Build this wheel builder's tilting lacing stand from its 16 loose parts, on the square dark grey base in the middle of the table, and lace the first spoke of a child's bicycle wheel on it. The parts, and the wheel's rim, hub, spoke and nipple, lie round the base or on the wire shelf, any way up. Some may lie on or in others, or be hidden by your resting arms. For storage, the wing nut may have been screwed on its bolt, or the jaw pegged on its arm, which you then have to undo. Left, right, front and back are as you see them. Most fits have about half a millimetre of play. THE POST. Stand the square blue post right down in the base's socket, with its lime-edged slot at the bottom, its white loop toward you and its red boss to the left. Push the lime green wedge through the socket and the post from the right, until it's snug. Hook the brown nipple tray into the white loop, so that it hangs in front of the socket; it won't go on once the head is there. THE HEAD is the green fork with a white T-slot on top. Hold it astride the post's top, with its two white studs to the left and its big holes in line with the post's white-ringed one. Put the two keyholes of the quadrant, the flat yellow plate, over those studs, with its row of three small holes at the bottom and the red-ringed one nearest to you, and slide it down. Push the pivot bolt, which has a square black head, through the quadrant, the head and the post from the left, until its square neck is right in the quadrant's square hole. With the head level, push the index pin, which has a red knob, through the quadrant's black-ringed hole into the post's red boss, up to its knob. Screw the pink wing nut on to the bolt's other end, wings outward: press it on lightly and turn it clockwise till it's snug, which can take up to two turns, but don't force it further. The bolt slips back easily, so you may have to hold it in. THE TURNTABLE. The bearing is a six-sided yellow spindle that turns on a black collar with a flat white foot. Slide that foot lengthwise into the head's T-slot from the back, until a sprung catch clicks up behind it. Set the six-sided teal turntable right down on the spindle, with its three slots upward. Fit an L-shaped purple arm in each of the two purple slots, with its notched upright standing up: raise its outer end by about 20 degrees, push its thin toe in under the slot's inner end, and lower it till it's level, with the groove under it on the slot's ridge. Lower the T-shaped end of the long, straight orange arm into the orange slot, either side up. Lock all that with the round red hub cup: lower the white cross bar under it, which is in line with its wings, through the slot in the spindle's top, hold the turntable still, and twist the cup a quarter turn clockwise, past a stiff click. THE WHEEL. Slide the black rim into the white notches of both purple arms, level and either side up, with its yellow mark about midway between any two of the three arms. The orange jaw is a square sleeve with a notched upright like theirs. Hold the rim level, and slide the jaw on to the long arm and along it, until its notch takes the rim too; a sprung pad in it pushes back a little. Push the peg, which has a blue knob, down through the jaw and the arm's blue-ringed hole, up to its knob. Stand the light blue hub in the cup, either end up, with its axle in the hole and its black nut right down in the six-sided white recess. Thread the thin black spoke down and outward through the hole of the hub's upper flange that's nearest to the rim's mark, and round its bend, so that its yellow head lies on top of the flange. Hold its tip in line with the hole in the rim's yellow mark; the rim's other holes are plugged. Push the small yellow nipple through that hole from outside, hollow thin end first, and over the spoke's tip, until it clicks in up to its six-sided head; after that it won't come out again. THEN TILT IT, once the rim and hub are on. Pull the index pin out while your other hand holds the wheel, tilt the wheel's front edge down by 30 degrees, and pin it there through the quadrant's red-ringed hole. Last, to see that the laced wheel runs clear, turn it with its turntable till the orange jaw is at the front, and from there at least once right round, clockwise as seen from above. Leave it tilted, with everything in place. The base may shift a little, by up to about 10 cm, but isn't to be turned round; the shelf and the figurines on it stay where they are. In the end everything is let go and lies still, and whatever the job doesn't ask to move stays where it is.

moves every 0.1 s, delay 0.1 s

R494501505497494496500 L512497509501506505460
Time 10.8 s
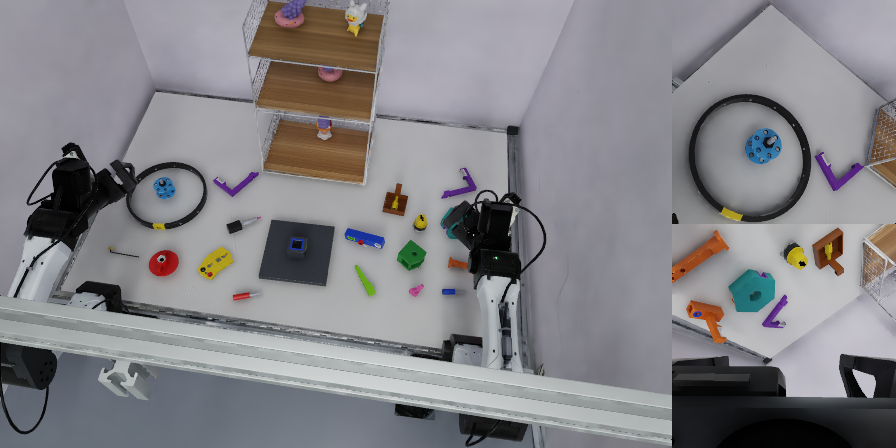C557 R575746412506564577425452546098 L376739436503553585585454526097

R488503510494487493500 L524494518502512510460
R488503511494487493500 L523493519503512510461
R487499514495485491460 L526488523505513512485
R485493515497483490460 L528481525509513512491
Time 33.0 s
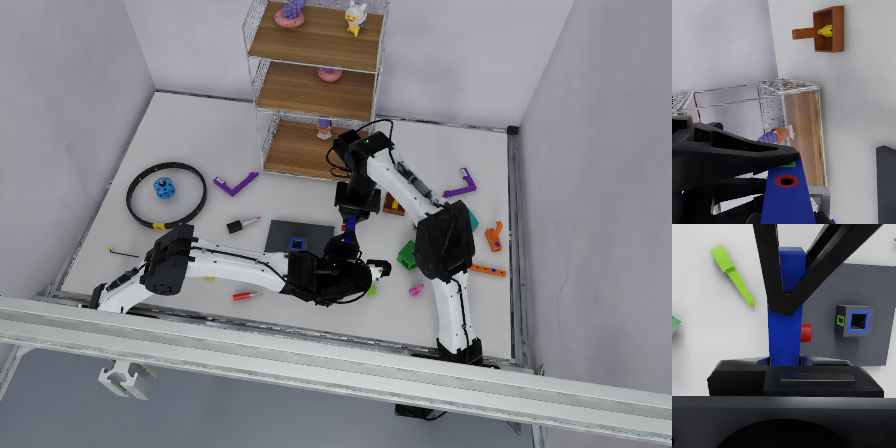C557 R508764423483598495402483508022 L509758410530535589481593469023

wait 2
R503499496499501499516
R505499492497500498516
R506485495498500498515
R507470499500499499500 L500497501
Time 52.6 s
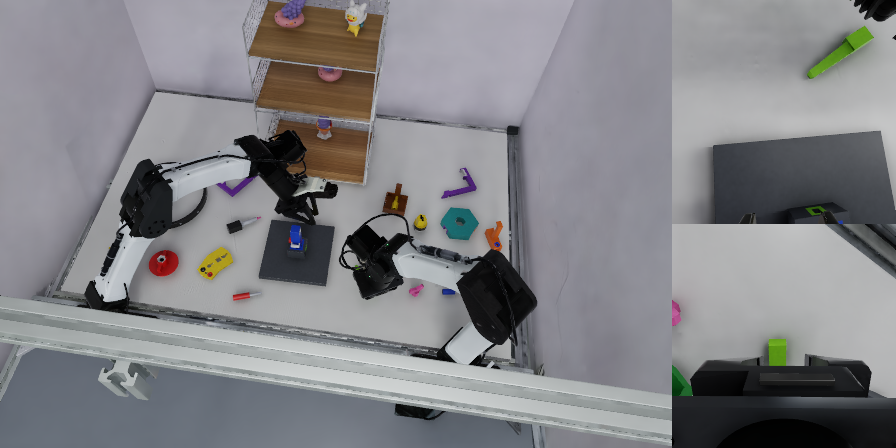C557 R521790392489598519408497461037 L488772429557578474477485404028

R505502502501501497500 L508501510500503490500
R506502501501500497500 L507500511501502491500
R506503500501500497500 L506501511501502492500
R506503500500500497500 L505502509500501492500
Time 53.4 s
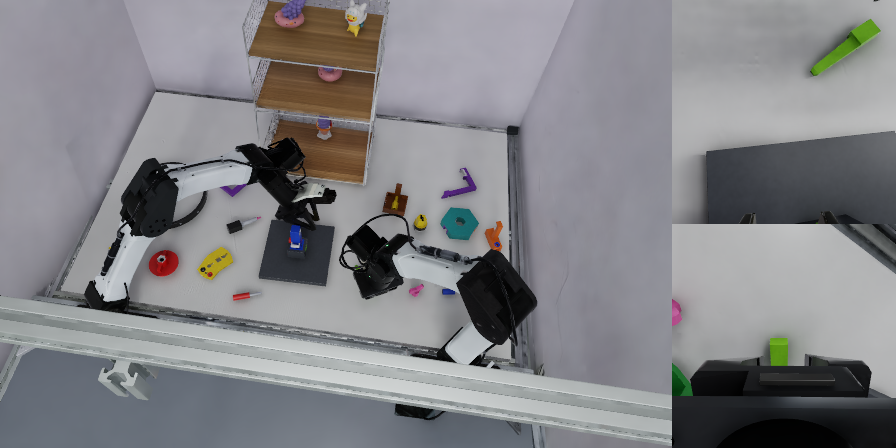C557 R522790393490598520408498462037 L489779430560575472475484404028

R504501500 L506493509501501493500
R502501499 L506491509501501493500
R502500498 L505491508501501493500
R501500498 L505491508501501493500
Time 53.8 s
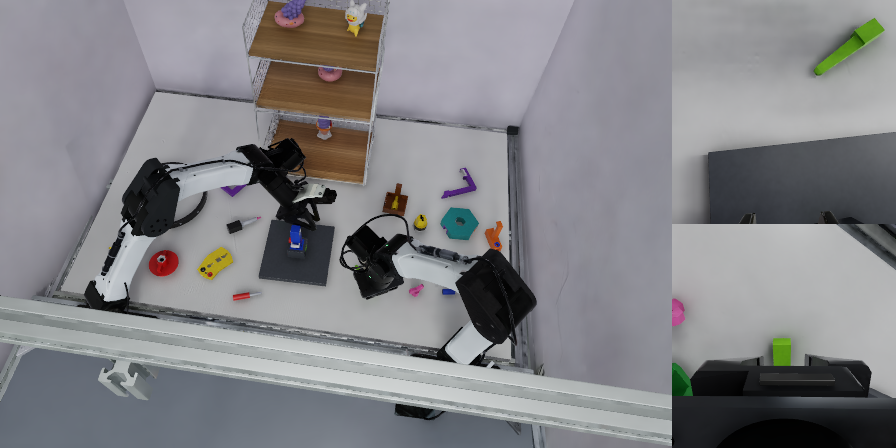C557 R522791393491598520408499462037 L489779430560575472475484404028

L504492507501501494500
L503494505501501496500
L502496501
L502498499
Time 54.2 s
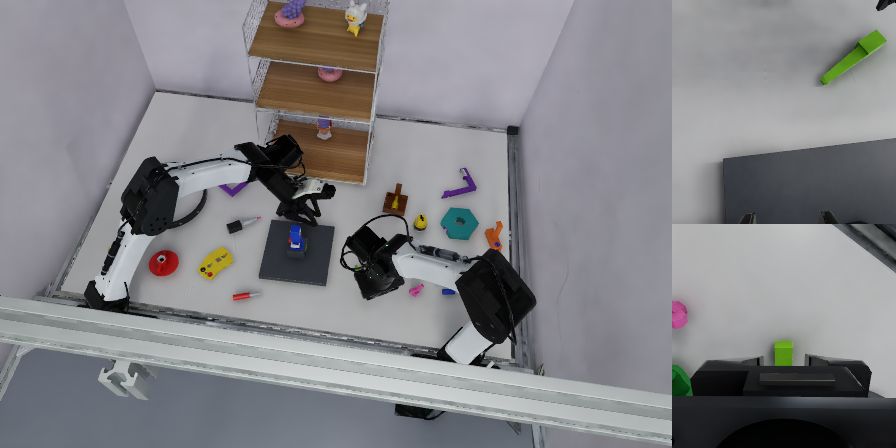C557 R523791392492598519408500461037 L490777432563572472474486404028

L501499499
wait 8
R497506504
R496511506502500501500
R495514508
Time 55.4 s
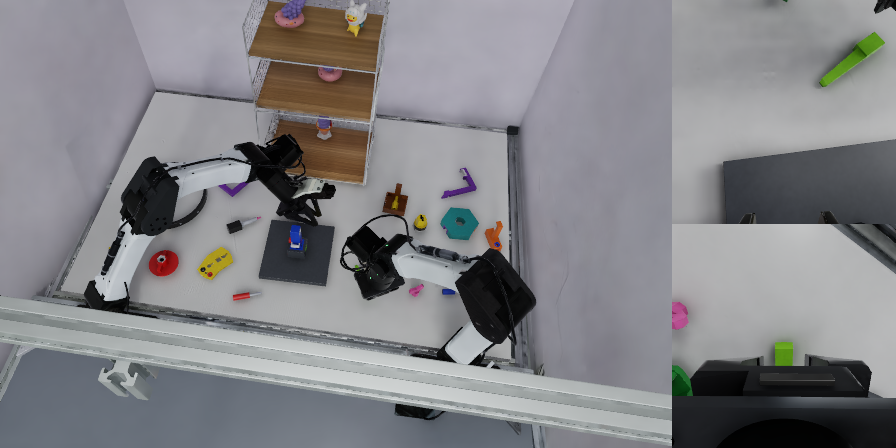C557 R523792392493598518408500461037 L490777432564572472473487405028

R494514509503500503500
R496512506502500502500
R499512503
R501512502
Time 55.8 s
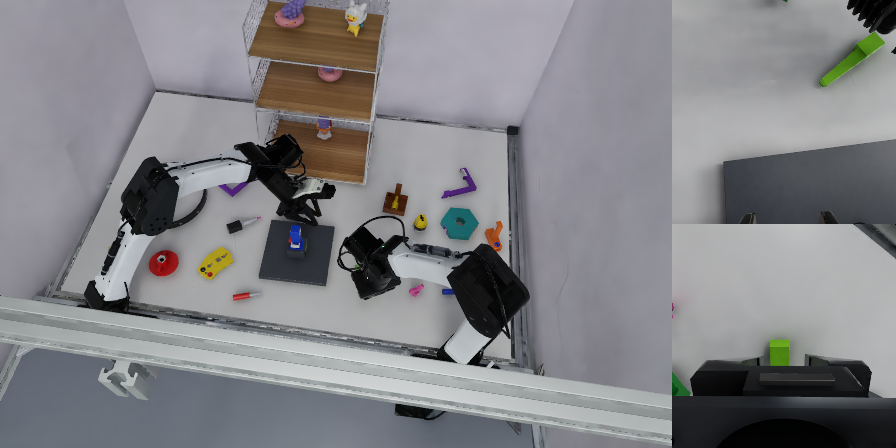C557 R521794394491598520408500461037 L490777432564572472473487405028

R502514501500500500500
R503515500
R503515500499501499500
R503511500
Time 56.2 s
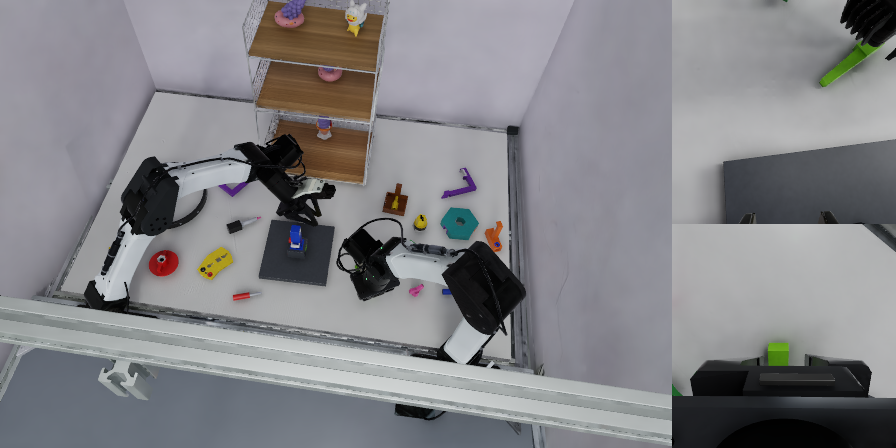C557 R520797394491598520408500460037 L490777432564572472473487405028

R503508500
R503506500
R503505500
R504505500
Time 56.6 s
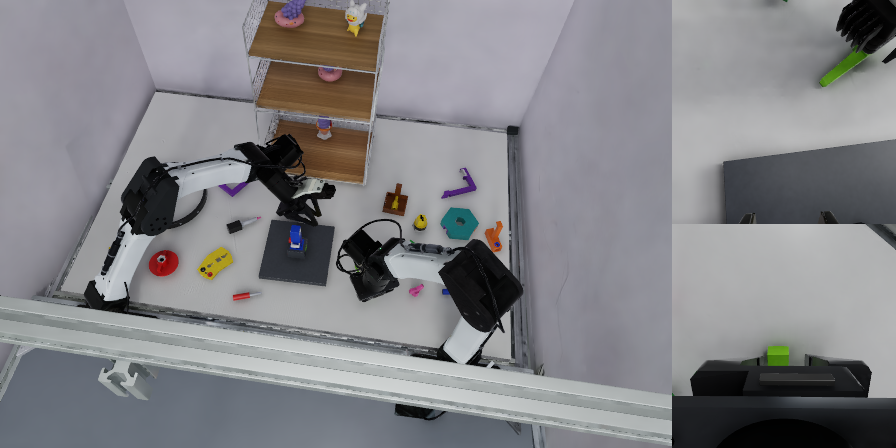C557 R520798394492598520408500460037 L490777432564572472473487405028

R504505500
R504505500
R502503500
hold
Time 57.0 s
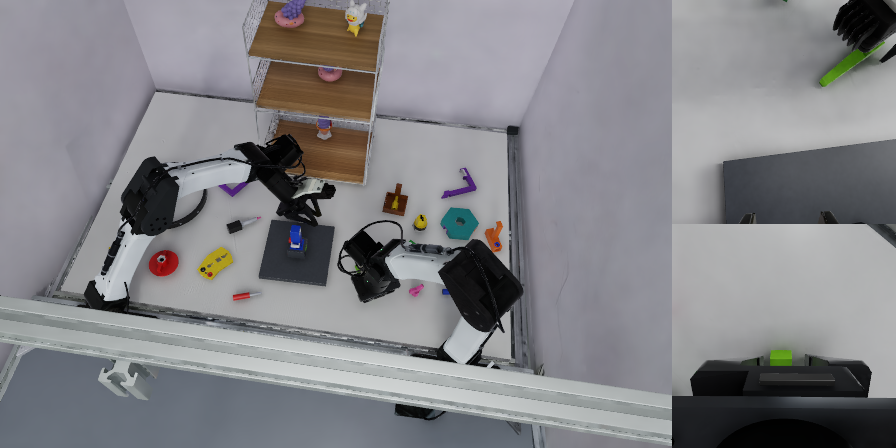C557 R521799394492598520408500461037 L490777432564572472473486405028

hold
hold
hold
hold
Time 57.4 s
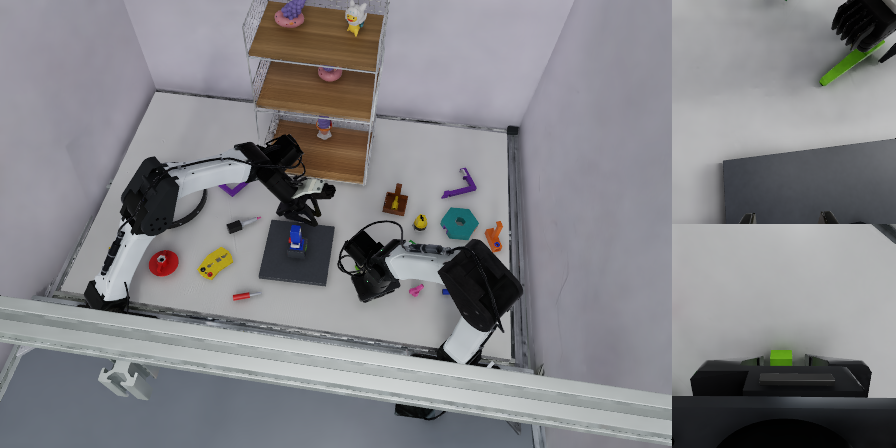C557 R521799395491598520408500461037 L490777432564572472474486405028

R503501497499499499464 L500499501
R506502496498499497464 L500500502500499501500
R503484501501497497480 L482486504500491504500
R500467505504494497484 L465472506501484506500
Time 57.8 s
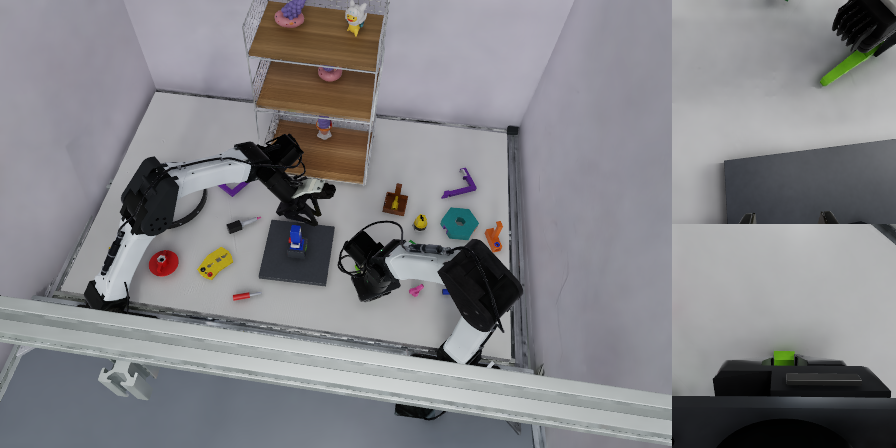C557 R521799394492598520408500461017 L490777433564572473474487404028

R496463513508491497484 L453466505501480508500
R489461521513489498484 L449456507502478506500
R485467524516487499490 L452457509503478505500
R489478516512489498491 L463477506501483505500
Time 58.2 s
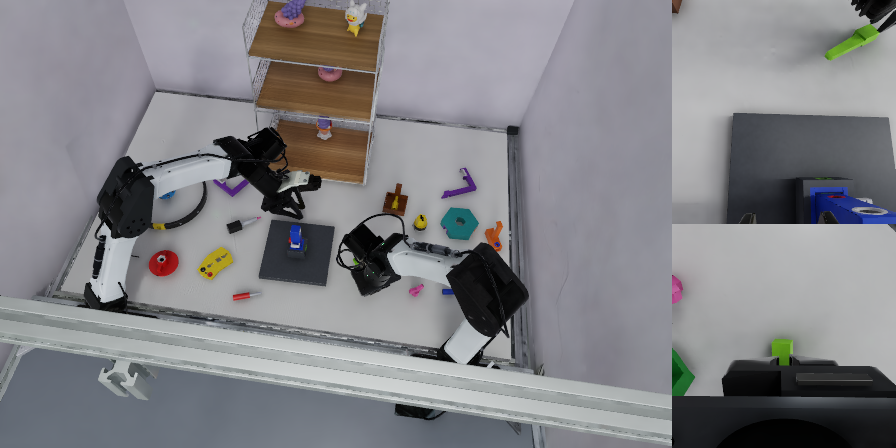C557 R521792398493596526411506455000 L477765434563576486492489401028

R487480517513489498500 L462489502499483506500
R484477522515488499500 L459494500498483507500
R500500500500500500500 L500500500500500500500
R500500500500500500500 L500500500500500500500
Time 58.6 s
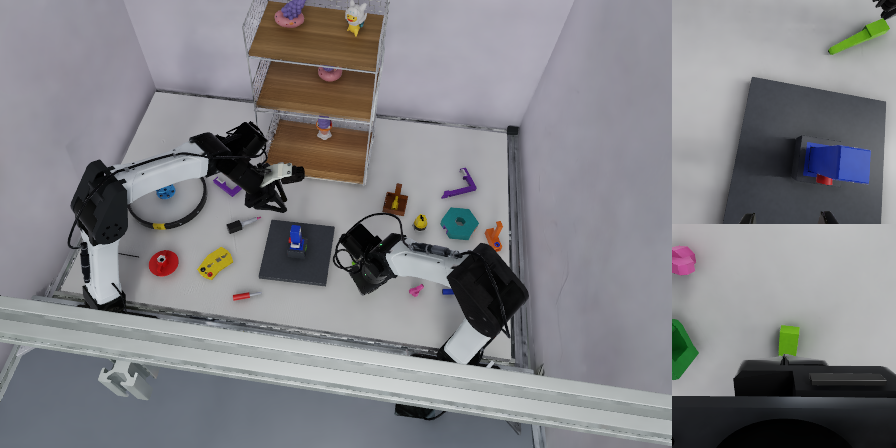C557 R520791400495595532416513448000 L468762433560580493504488401028

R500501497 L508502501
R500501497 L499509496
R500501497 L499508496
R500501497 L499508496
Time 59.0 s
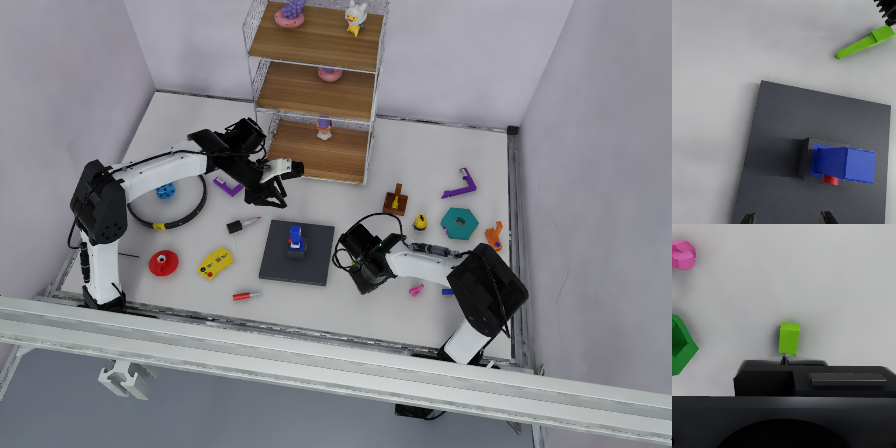C557 R520791400495595532415512448000 L470761435561579494504490401028

R500502493495502502540 L499508496
R500504488491503504540 L499508496
R501505486489505505530 L499507496
R503506485488506505500 L500505497
R503506485488506505500 L502501498
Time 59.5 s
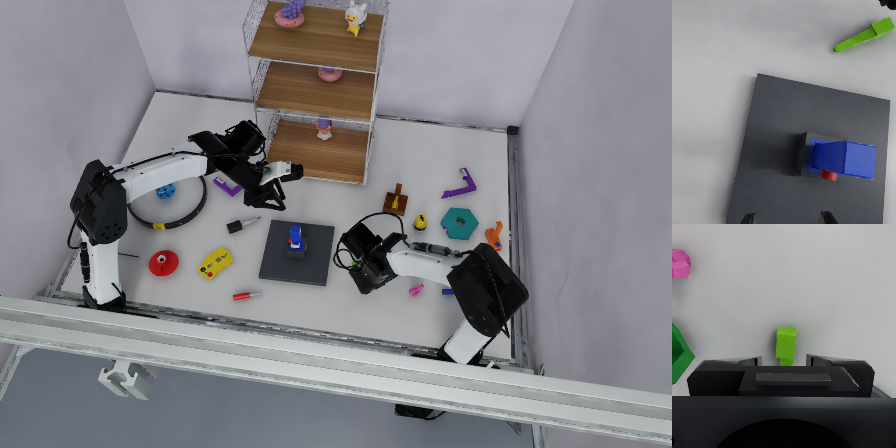C557 R520792399493596527414508450039 L469763434560580493504489401028

R503506485488505505500 L503499499
R502504490491504503500 L503498500
R500502494495502502500 L502498499
R498506496497501502500
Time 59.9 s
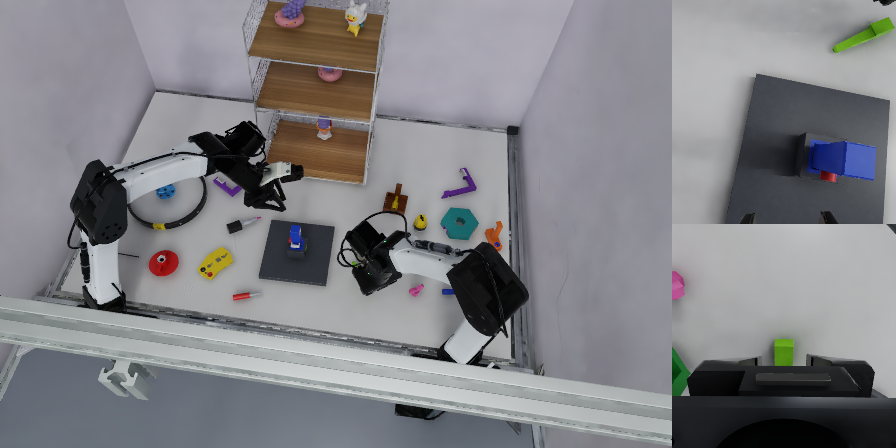C557 R521793397491597521411501454039 L470763434560579493504488401028

R497509498
R497512499
R496510501
R495507502
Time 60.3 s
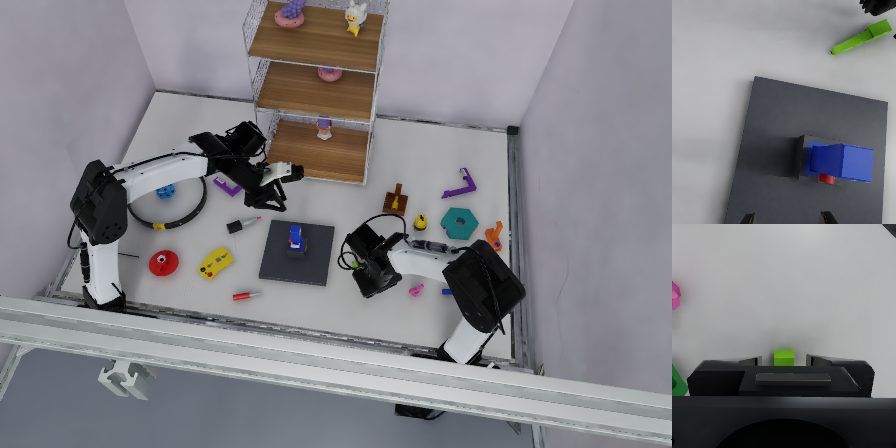C557 R522797396492598518411501454039 L470763434561579492503488401028

R495506502
R496507501499501502500
R497509500
R496506501
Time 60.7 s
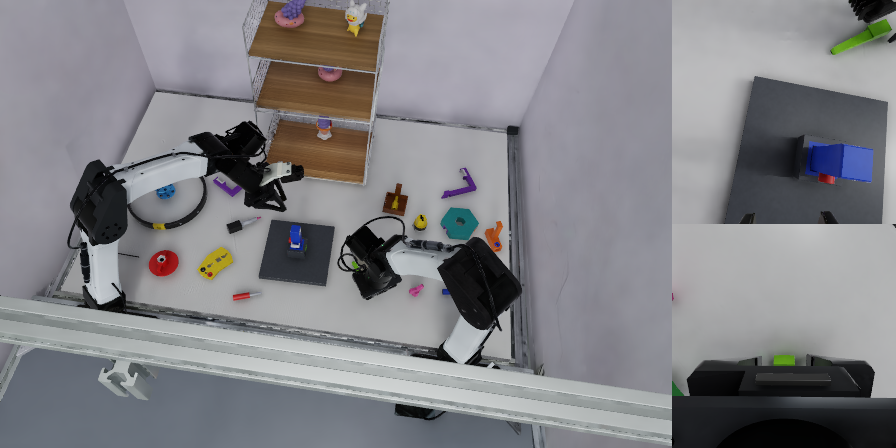C557 R522799396492598518411501454039 L470763434561579492503488401028

R496503501
R497502501
R497502501
R497502501
R497502500
R497502500
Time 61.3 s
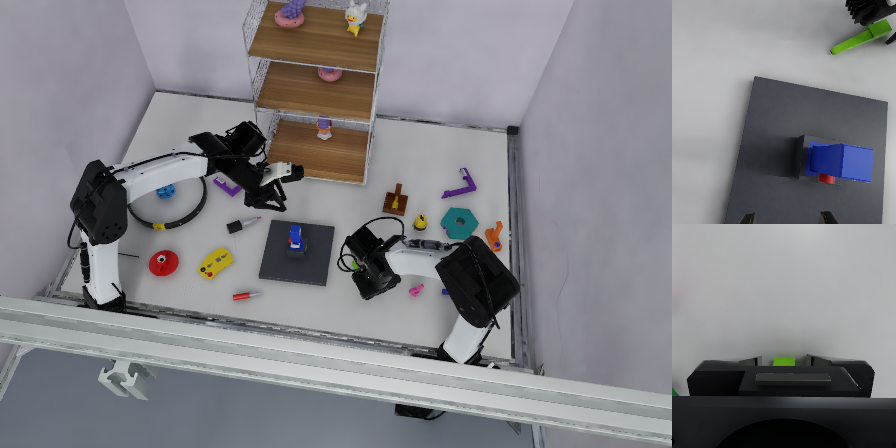C557 R522799397492598518411501454039 L470763434561579492503488401028

R497502500
R497502500
R498502499
R498502499499500501461
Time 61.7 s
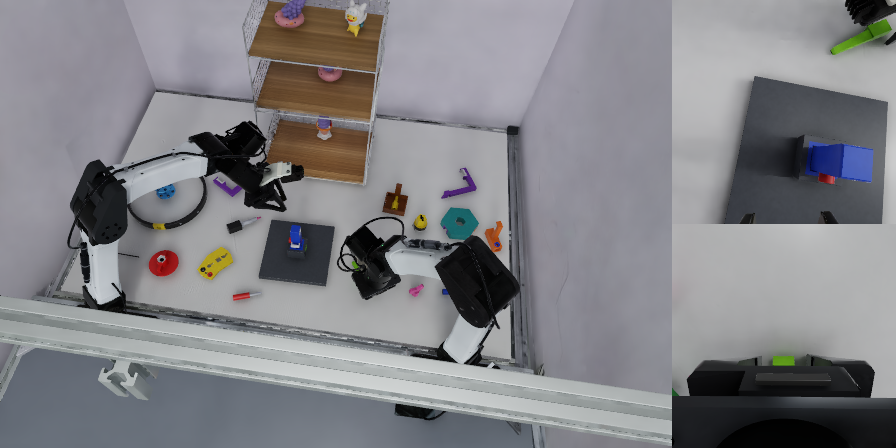C557 R522799397491598519411501454039 L470763434561579492503488401028

R498502499499500501461
R500502499499500500478
R501502499499500500484
R501502498499500500484
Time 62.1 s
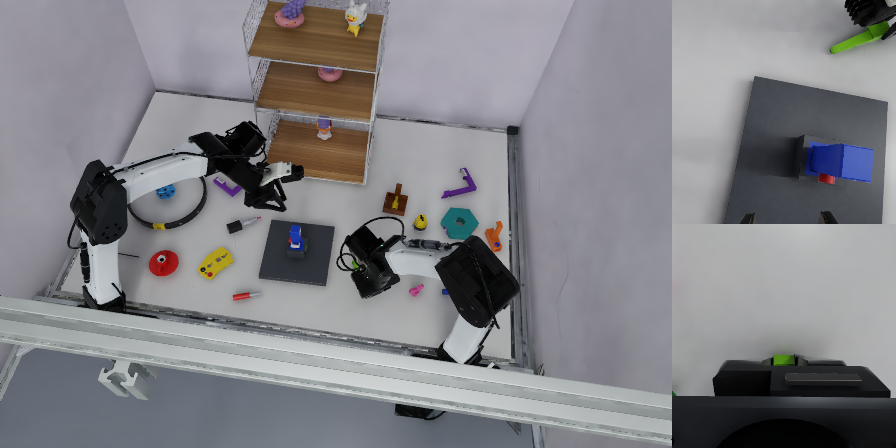C557 R521799397490598519411500454018 L470763434561579492503488401028

R501502499499500500484
R501502498
R501502498
R501502498
R501502498
R501502498
R501502498
R501502499
R501502498
R500502498 L500497503
R501502498 L501493505502499500500
R501502498 L501493505
R500502498 L501493505
R501502498 L501493505
R501502498 L501493505
R500502498 L502493505
R500502498 L501493505
R501502498 L501494505
R500502498 L500497504
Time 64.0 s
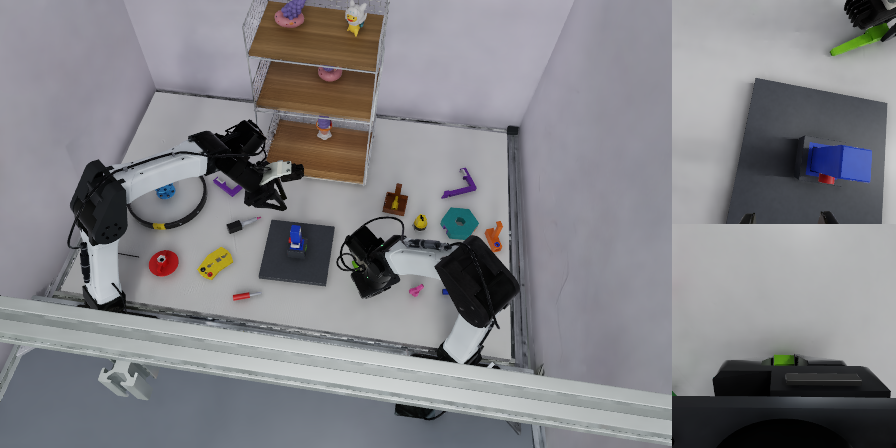C557 R521799397490598519411500454018 L470762434561579493503489401028

R501502498 L499499502
R501502498 L499500501
R500502498
R500502498
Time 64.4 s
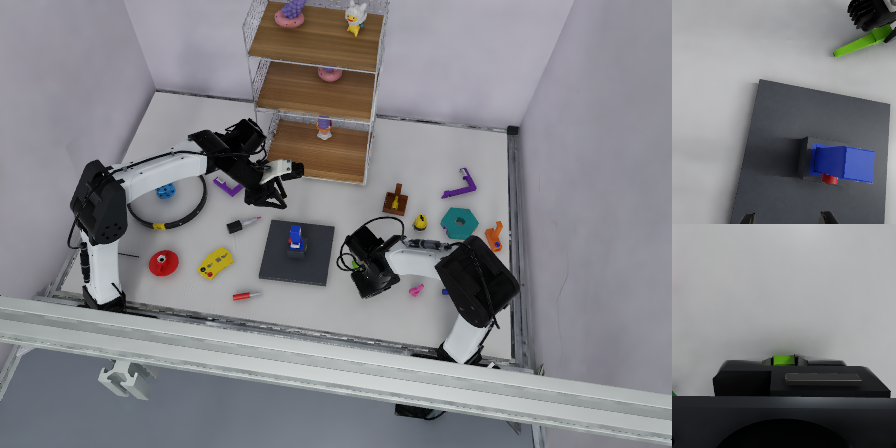C557 R521799397490598519411500454018 L470761435561579494503490401028

R500502498
R500491501501498499490 L487495499500495501500
R500479503502496498490 L473489498500490502500
R500468505504494497490 L461485496500485503500
R495464512508491496490 L451483494500481503500
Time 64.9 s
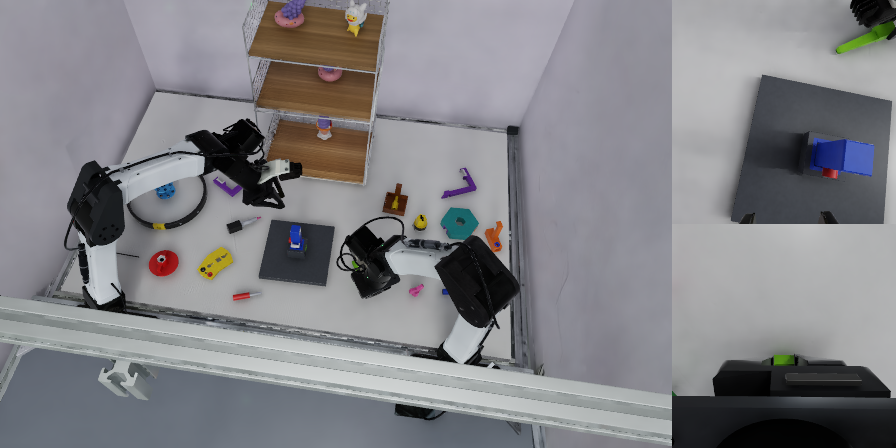C557 R522799396492598517411500454018 L466759434560580498507491401028

R490463520514489497490 L448487496500479504500
R487466524517487497490 L447494496499478505500
R487472524517486496490 L447502495498477505500
R484472527519486497490 L447507494497477505500
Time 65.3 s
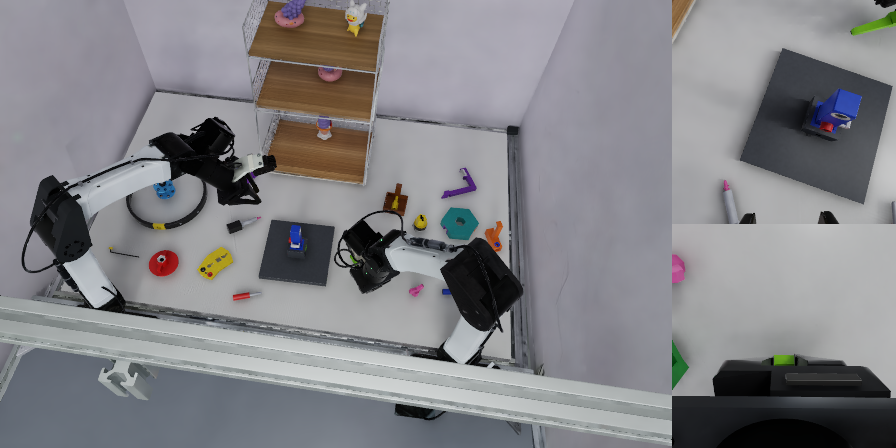C557 R521794399493597523415506448018 L454752432559580509523495403028

R481470530521486498490 L447508493497476505500
R480469531522485497490 L448508492498477504500
R479468531522485497490 L448510490498477504500
R479468531522486497490 L450513490498478504500
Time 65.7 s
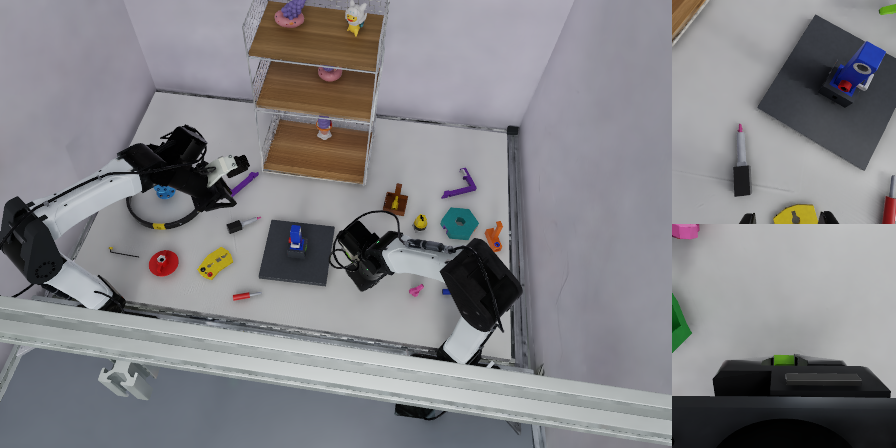C557 R518792403493594533422516439017 L439751429554582521541497409028

R478467531522487497490 L451516490498478503500
R478466531523487496490 L452519489498478503500
R478466530522488496490 L454522489498479503500
R478465530523488495490 L455523487498480502500
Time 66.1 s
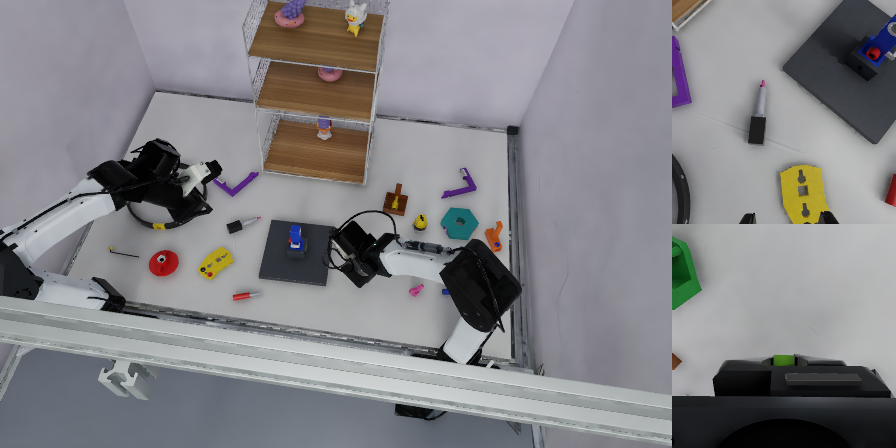C557 R515789408493589545431528433017 L425752424549582531556498417028

R477463530524488495490 L456526486499481501500
R478464527522490495490 L461527487498483501500
R477462527523490495490 L486513493495494501500
R477459527524490494490 L511499502492505501500
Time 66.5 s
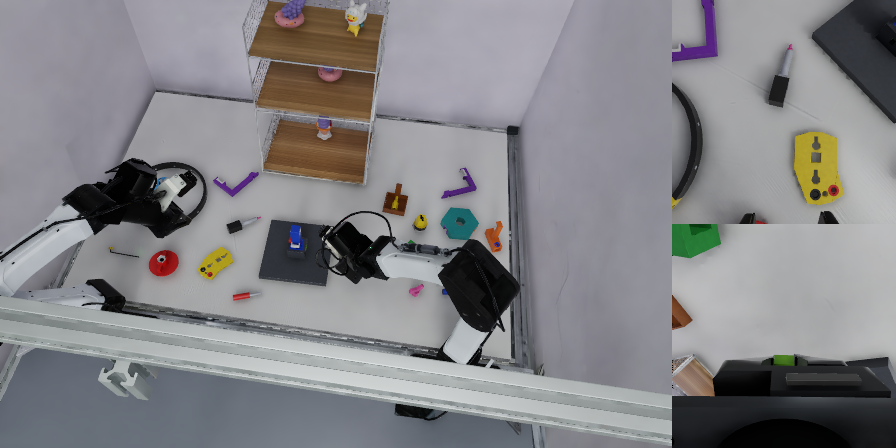C557 R511785413492582557441542431017 L414755419544580540568499426028

R478461525522491495490 L522495506492509501500
R477457525524492494490 L532491507491515499500
R477454525525492494490 L535489503491519498500
R479456522523494495490 L531485500493518496500
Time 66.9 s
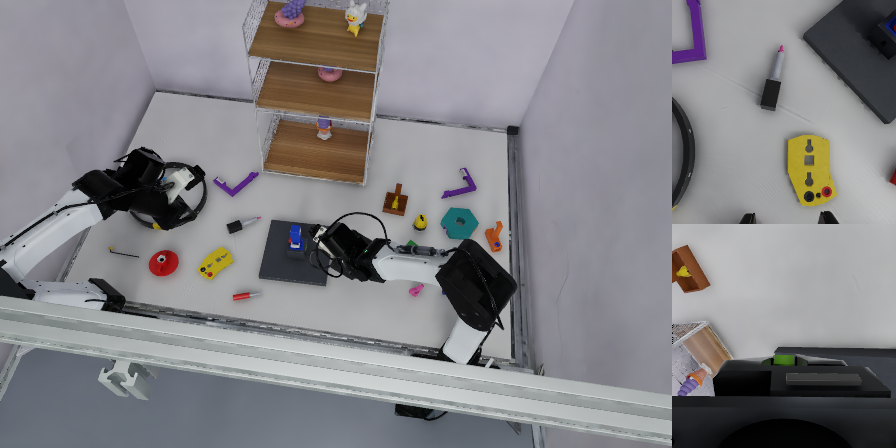C557 R507781417491573567451555433017 L419753422545584531563495422028

R478453521524494494490 L536485501493519495500
R478450520525495494490 L538489499491521495500
R479453518523496495490 L534492498491518496500
R480448517524497494490 L538492500491520495500
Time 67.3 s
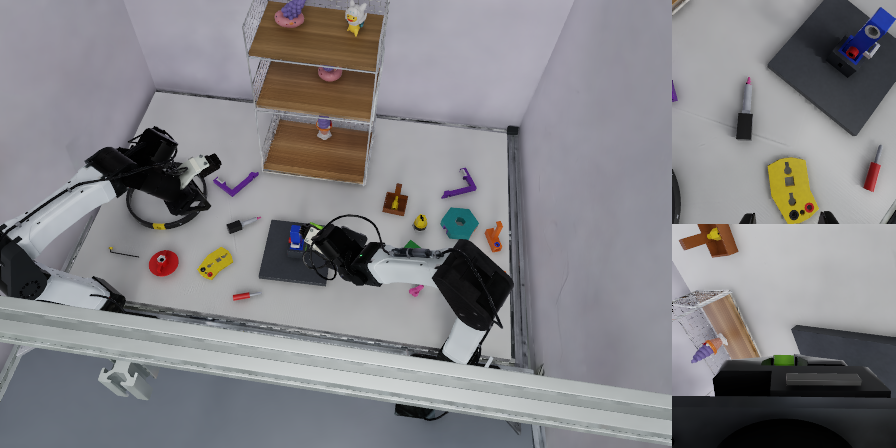C557 R503775420491563577461569439017 L429747425552583520550489414028

R481444517526498493490 L539493498490521494500
R483447515524499494490 L534494498491519494500
R482444512525500493490 L538495499491520493500
R484441510526501492490 L539497497490521492500
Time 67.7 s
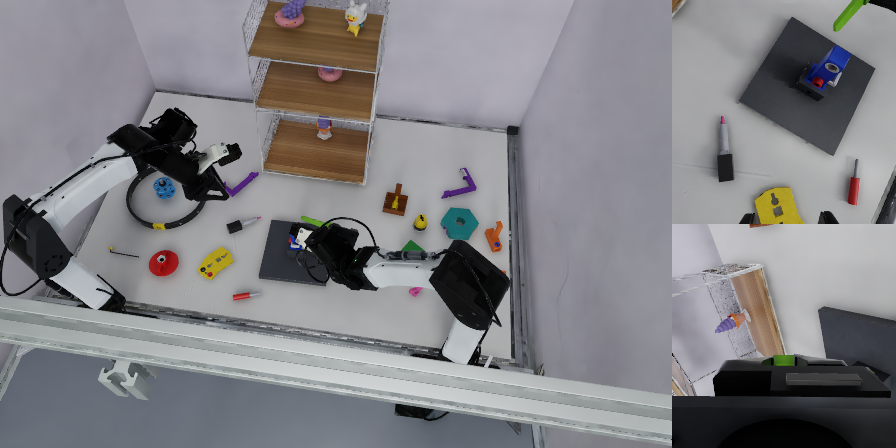C557 R499768422492549587472583451017 L440743428558581505533482407028

R486445508523502494490 L535496496491518493500
R488455506516502499490 L538498496490520491500
R492467505510502503490 L539499494489522490500
R493473504507502504490 L534498494490519490500
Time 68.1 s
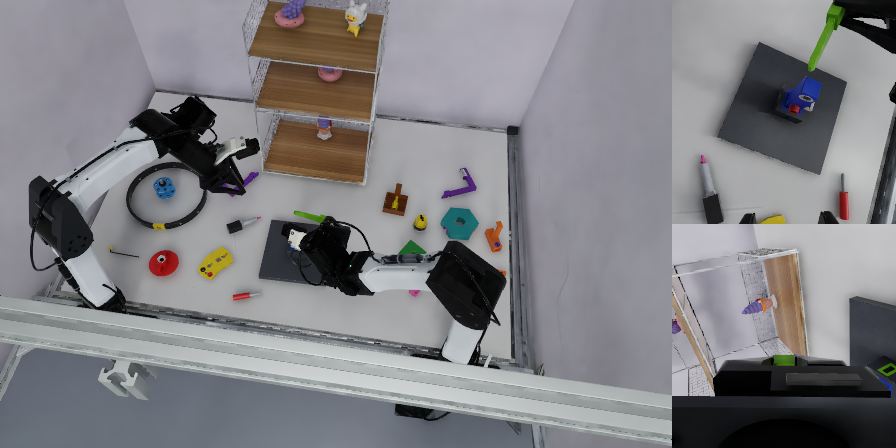C557 R496762423493538592479590461017 L450741431562578493519476405028

R494476504506502504490 L536501495489519489500
R494476504506502504490 L533503493489518489500
R494476504506502504490 L533500495490517488500
R494475504506502504490 L530505493491514490500
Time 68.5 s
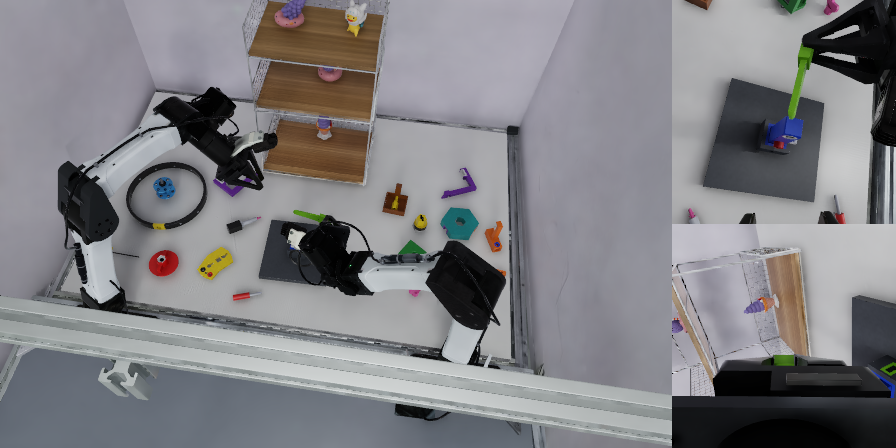C557 R496762423493538592479590462017 L460740433567571479501471404028

R494475504506502505490 L524508490491511492500
R494477503505501505490 L520508490492509494500
R497484502504501503490 L518507492493508494500
R499490500 L516506494494506495500
